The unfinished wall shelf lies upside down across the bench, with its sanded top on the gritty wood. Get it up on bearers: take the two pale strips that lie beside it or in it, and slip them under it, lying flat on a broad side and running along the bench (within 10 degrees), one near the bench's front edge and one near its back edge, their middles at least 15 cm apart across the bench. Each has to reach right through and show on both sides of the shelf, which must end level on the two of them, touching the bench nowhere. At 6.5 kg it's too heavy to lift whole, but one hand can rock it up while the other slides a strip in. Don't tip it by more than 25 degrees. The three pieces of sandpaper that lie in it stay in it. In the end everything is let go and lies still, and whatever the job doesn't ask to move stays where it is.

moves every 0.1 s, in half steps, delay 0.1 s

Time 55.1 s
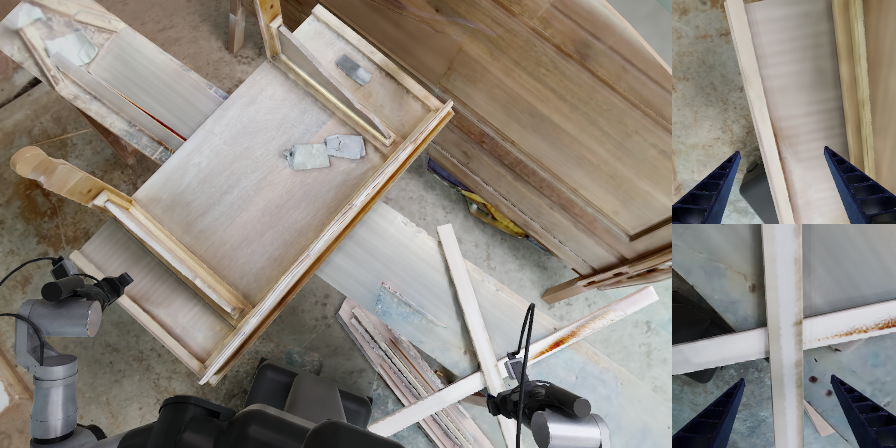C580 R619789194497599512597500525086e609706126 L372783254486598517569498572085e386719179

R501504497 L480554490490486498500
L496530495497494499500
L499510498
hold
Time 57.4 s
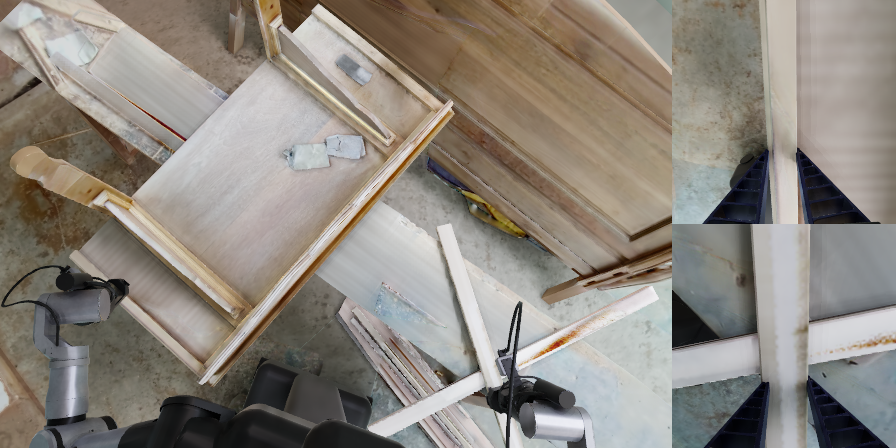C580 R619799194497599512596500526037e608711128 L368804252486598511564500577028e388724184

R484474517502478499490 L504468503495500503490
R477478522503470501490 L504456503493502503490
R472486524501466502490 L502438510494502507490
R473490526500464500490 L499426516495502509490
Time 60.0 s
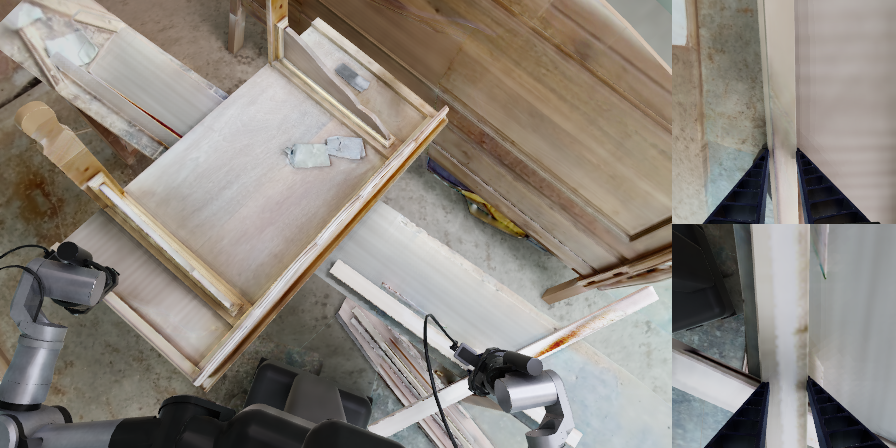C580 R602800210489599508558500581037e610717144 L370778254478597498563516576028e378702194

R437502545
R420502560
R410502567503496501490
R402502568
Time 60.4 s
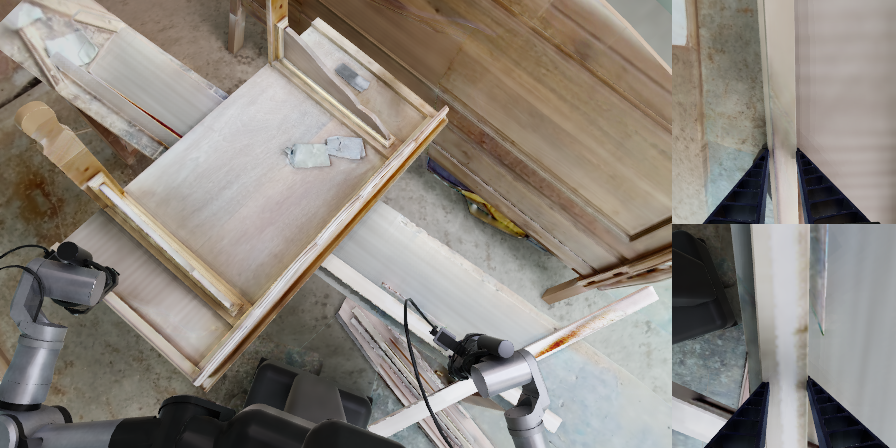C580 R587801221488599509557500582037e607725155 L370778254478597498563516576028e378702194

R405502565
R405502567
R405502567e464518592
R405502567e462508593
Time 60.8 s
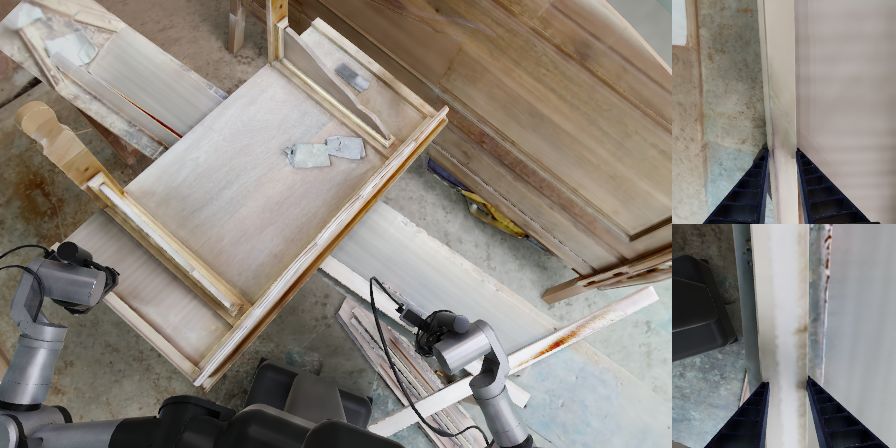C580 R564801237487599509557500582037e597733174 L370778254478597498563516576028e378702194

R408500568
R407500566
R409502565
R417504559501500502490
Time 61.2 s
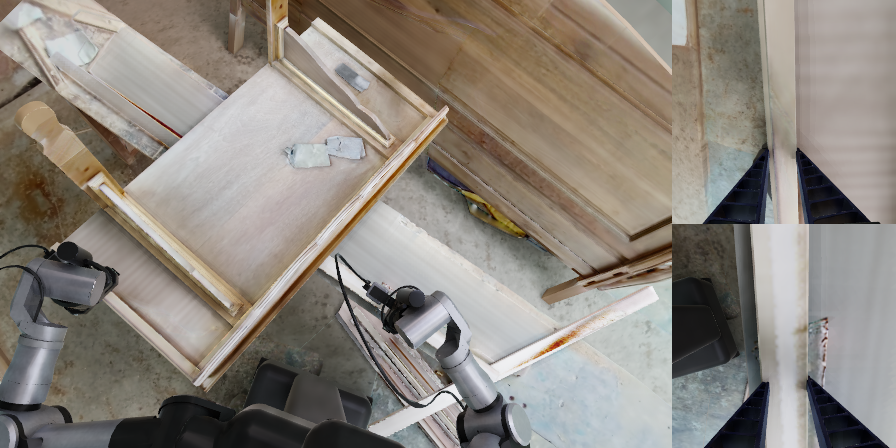C580 R547801249487599510556499583037e588734189 L370778254478597498563516576028e378702194

R426508555e450486563
R442516545501502502490e461484549
R453520536502500504490
R466518522
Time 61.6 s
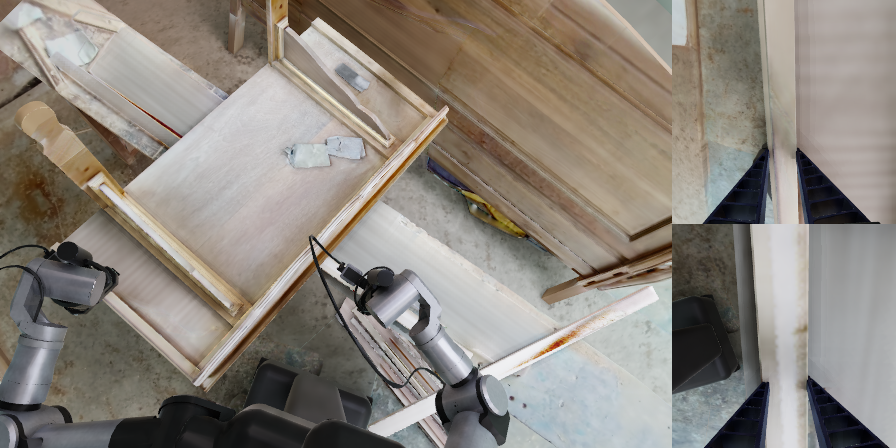C580 R534804258485598510557500582037e578733199 L370778254478597498563516576028e378702194

R474510519
R485506509500500500528
R494504501500500500528
R500500500500500500524
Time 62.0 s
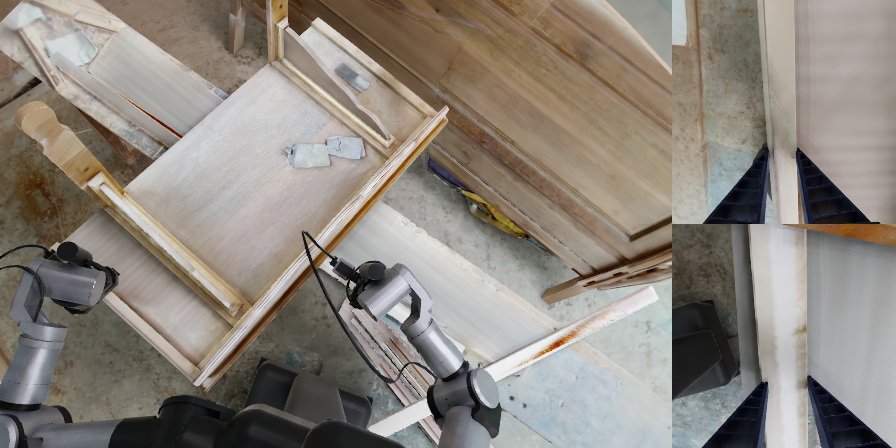C580 R531805261485598511557500582058e575733202 L370778254478597498563516576028e378702194

R500500500500500500506
hold
hold
hold
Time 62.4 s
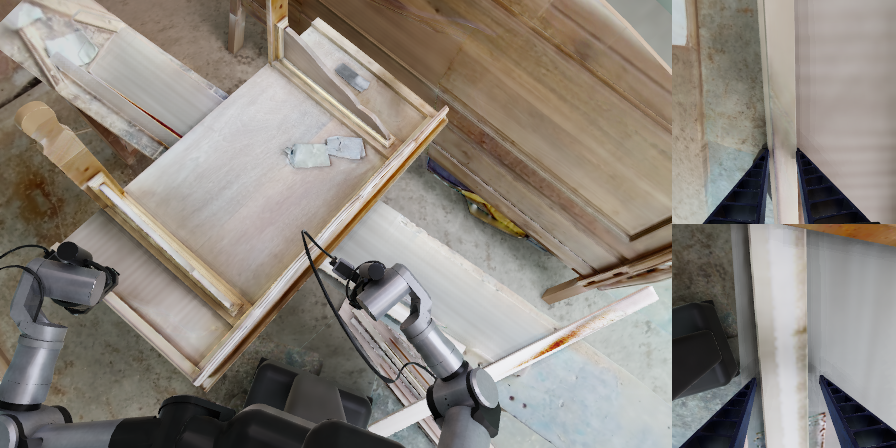C580 R532804261484598511556500583066e578732200 L370778254478597498563516576028e378702194

hold
R518482487501500502510
R537462476501500502510
R570460456503500505506
R586466439505500506500
R604480429504500505500
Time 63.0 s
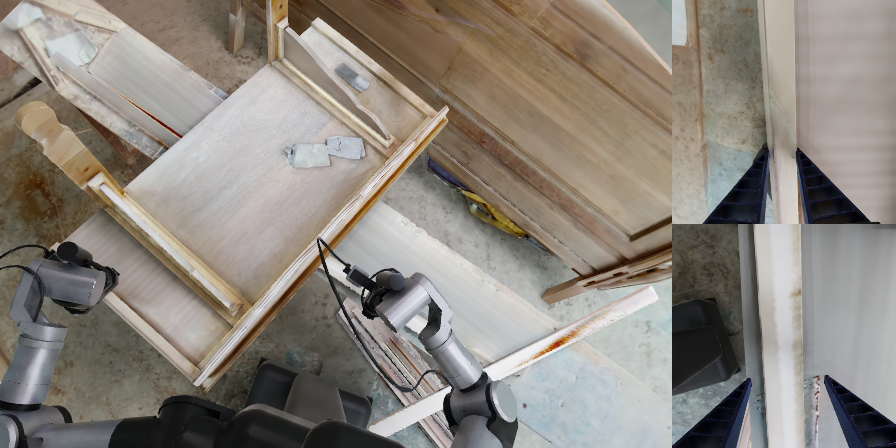C580 R547797251481597513556500583073e590730189 L370778254478597498563516576028e378702194

R598484427505498506500e592472399
R602490430506500508500e584464392
R602494430503500507500
R601498428503500507500
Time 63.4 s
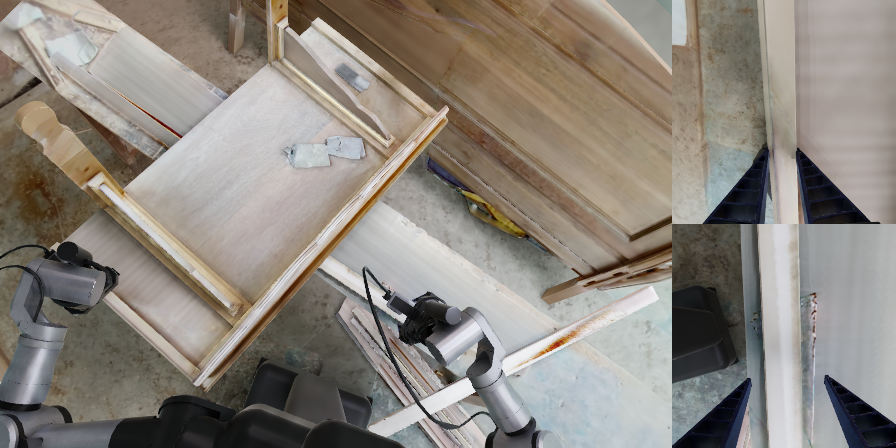C580 R568795237476596516555500583073e606724168 L370778254478597498563516576028e378702194

R604500429505500506500
R598506432503502505500
R592510437502502504500
R570514452
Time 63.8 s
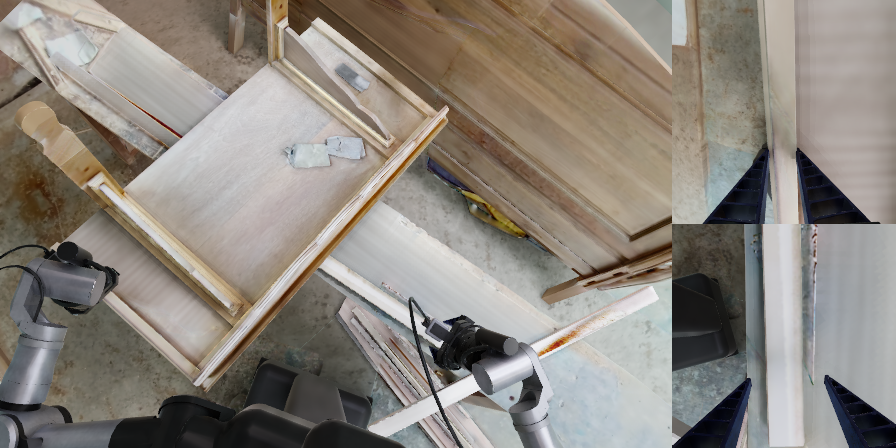C580 R584796225472594518555500584073e612716152 L370778254478597498563516576028e378702194

R550516465
R521508483
R508502494
hold
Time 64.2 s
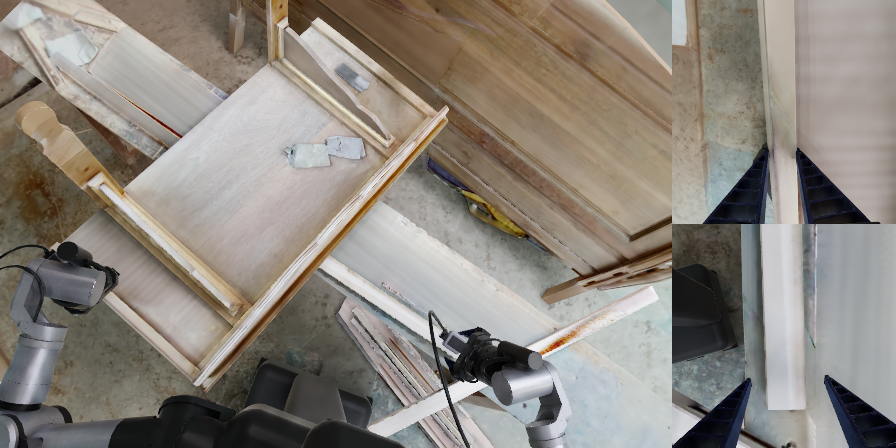C580 R591798221473594518555500583073e613713146 L370778254478597498563516576028e378702194

hold
R497512499
R497526499
R496534497501502502478
R498532496501502502478
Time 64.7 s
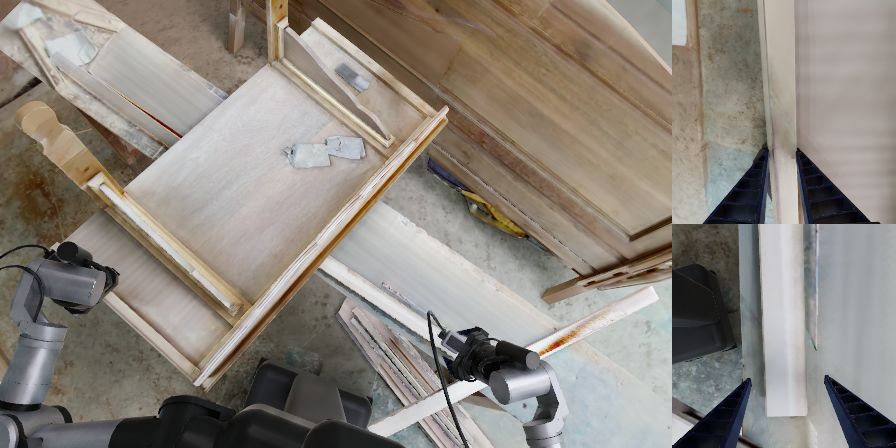C580 R590802221472594519556500583059e612715146 L370778254478597498563516576028e378702194

R498520496500500500460
R499508498498500501460
R500502500500500500460
R500500500500500500461
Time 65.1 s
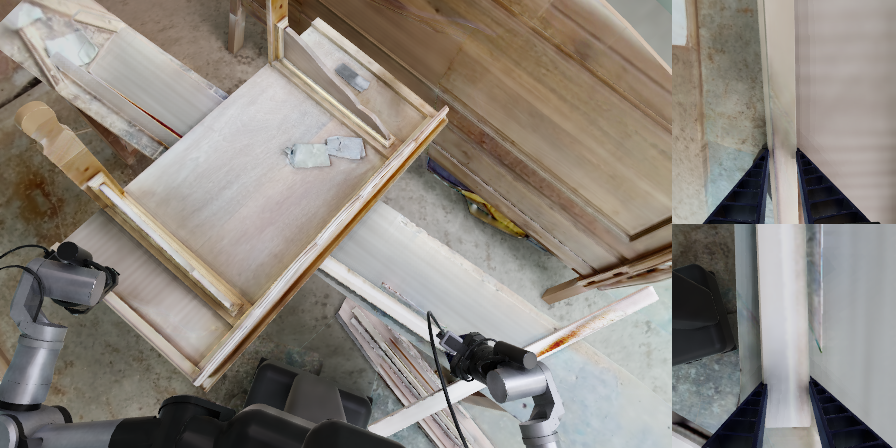C580 R590804221472594519556500583040e611716146 L370778254478597498563516576028e378702194

R499500498500500500461
R499500498500500500461
R486500509
R472500520
R446498535
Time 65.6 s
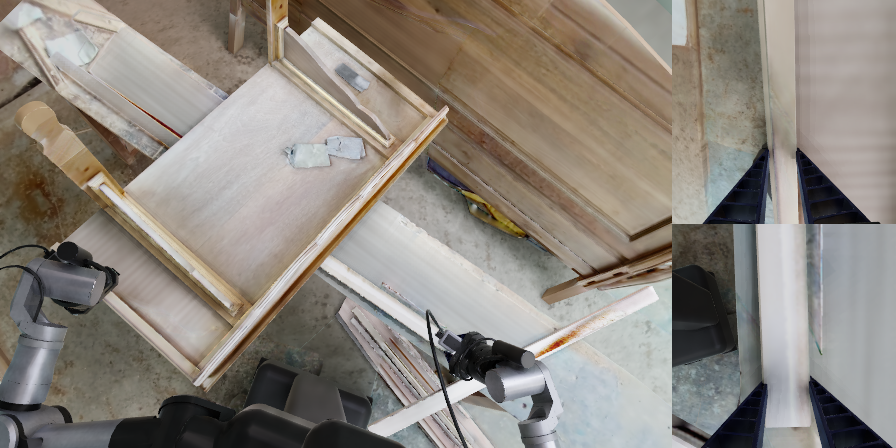C580 R586804223472594519557500582040e610719150 L370778254478597498563516576028e378702194

R430498544
R412498557
R405498565
R397496568
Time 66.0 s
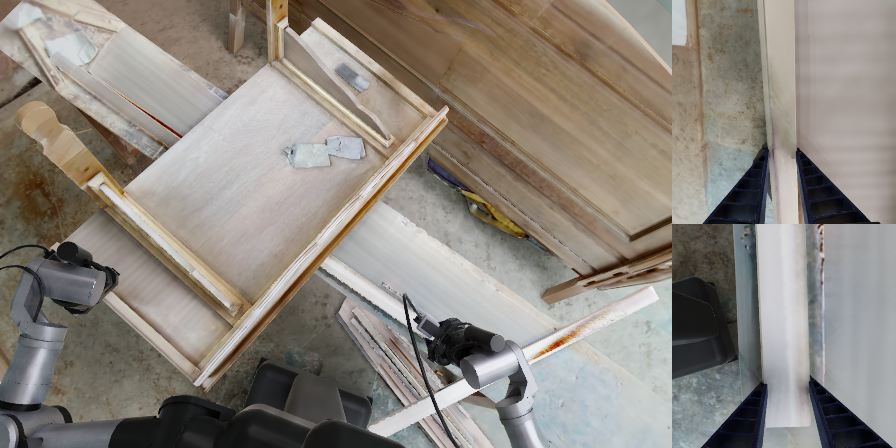C580 R569804235472594519557500582040e605727162 L370778254478597498563516576028e378702194

R397498568500500500490
R399498567
R401498567
R403498566
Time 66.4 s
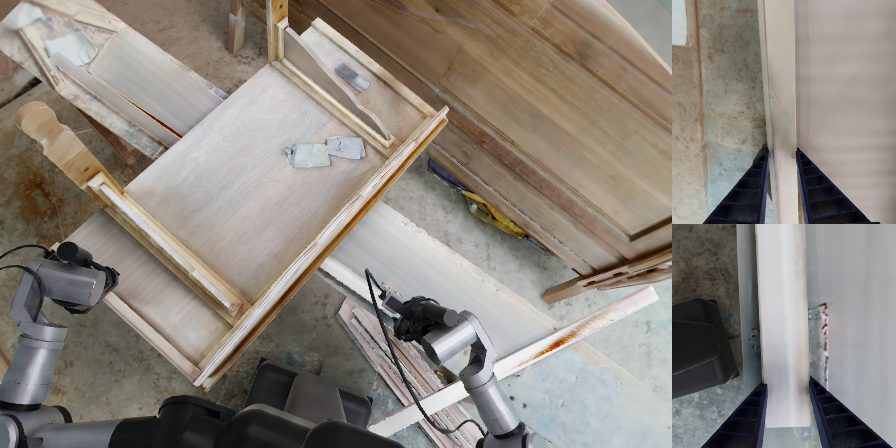C580 R551804247472594519557500582040e596733176 L370778254478597498563516576028e378702194

R401500567500500500490
R415500558
R428498549
R451500536
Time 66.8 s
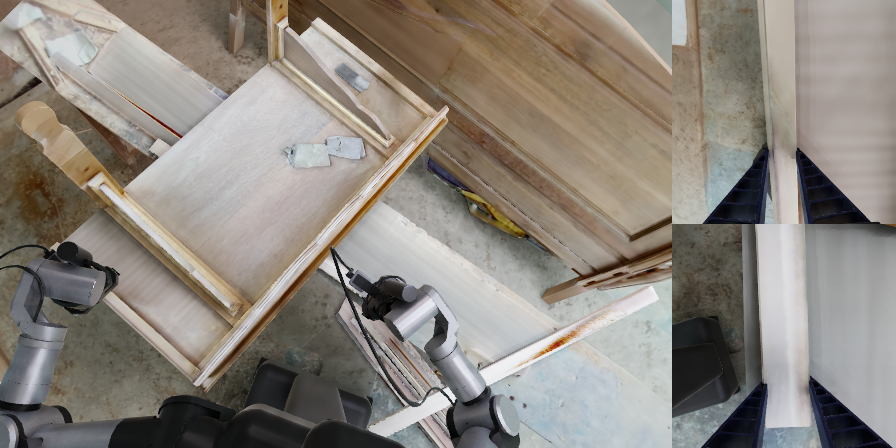C580 R531804260472594519557500582040e583736191 L370778254478597498563516576028e378702194

R464500526
R484502512
R495500504
hold
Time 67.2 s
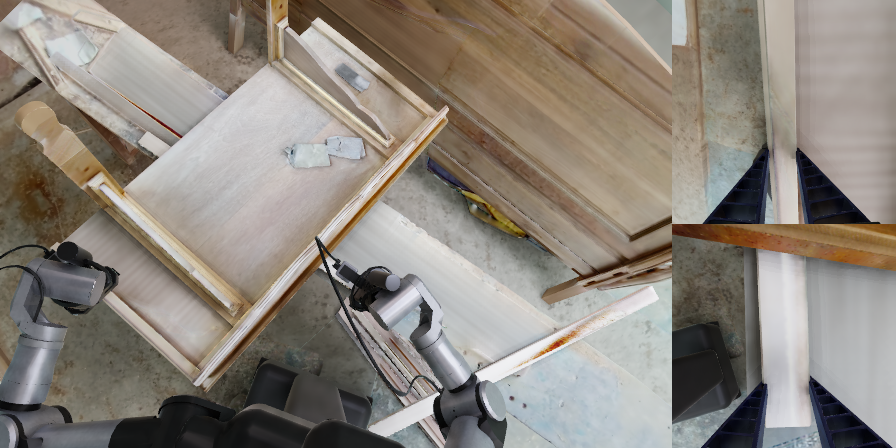C580 R528804262472594519557500582040e579736195 L370778254478597498563516576028e378702194

hold
R501500502500502500525
R501500502500502500525
R500500500500500500521
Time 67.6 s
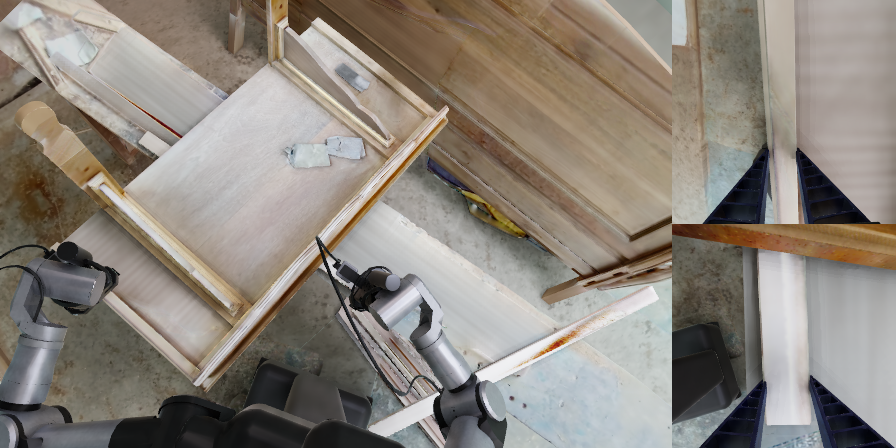C580 R528804262472594519558500582060e579736195 L370778254478597498563516576028e378702194

hold
hold
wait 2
R519480489498508501506 L500504500
R541460479496516500506 L500506500
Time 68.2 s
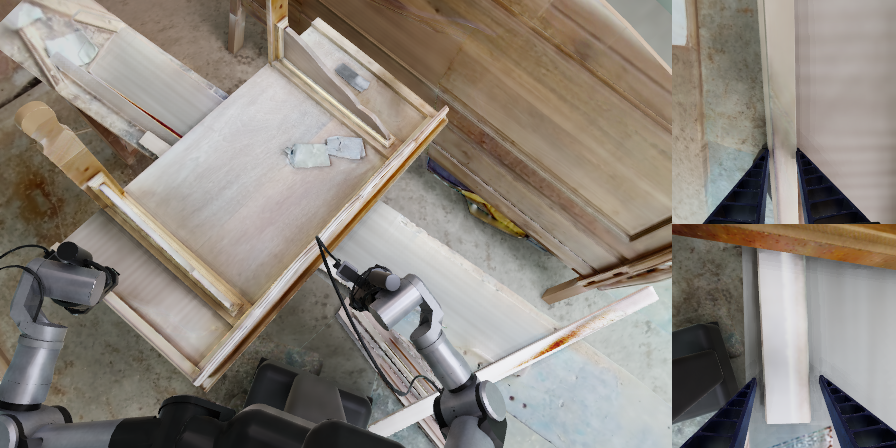C580 R529802261472594519559501580065e581735194 L370778254478597498563516576028e378702194

R580462464490534498510 L499516498
R604470453485550501507 L500526496504500498490e498492492
R619482448483556501510 L498534492505498496490e499498485
R618488451485558501506 L500538491505500496490
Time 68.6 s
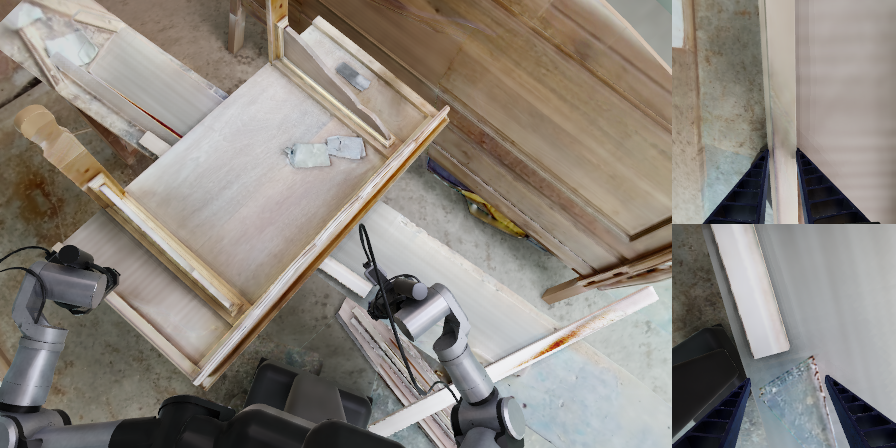C580 R549796253479596518582507557077e590734186 L369782254478598501564514576028e378703192

R617494449485558501507 L500546491504500494490
R617496449483556501505e554472446 L499552489506498493490
R618496446483558501500e555464448 L501552488506498493490
R622496449485558501500 L502548490506498493490
